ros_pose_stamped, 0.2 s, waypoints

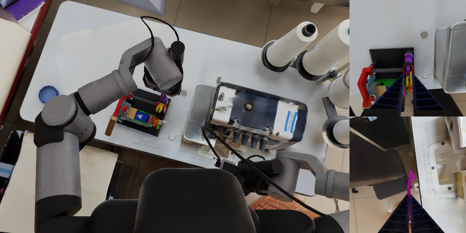R 124 -189 91, -4 42 -91, 92 -34 -19, 6. L 415 38 167, 5 -2 -100, -37 -93 0, 18. Camera 145 -1 1159, 18 0 -98, 0 -100 0
right_pose: {position: {x: 0.1243, y: -0.1885, z: 0.0906}, orientation: {x: -0.812, y: -0.541, z: -0.105, w: 0.190}}
right_gripper: {position: 0.0056}
left_pose: {position: {x: 0.4146, y: 0.0376, z: 0.1669}, orientation: {x: 0.982, y: -0.189, z: 0.024, w: 0.005}}
left_gripper: {position: 0.0180}

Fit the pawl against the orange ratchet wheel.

right_pose: {position: {x: 0.1307, y: -0.1771, z: 0.1082}, orientation: {x: -0.807, y: -0.541, z: -0.106, w: 0.211}}
right_gripper: {position: 0.0000}
left_pose: {position: {x: 0.4147, y: 0.0376, z: 0.1670}, orientation: {x: 0.982, y: -0.188, z: 0.024, w: 0.006}}
left_gripper: {position: 0.0191}
